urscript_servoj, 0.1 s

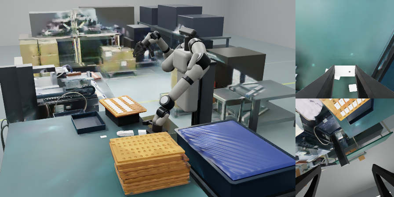R joints 47 69 126 -142 27 -41 -85, 278 -253 404, 76 3 -65, 31 86 40, 89. L joints -72 64 -99 -78 26 7 -42, 371 386 41, 4 -14 -99, -96 -29 0, 34. Camera 923 1758 846, -33 -88 -34, -94 35 0
servoj([0.8281, 1.2113, 2.1955, -2.4747, 0.4693, -0.7089, -1.4901]) # right
rq_move(3) # right
servoj([-1.2559, 1.1115, -1.7231, -1.3603, 0.4601, 0.1272, -0.7408]) # left
rq_move(160) # left

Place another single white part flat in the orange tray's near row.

servoj([-1.2590, 1.1129, -1.7249, -1.3631, 0.4626, 0.1337, -0.7416]) # left
rq_move(168) # left
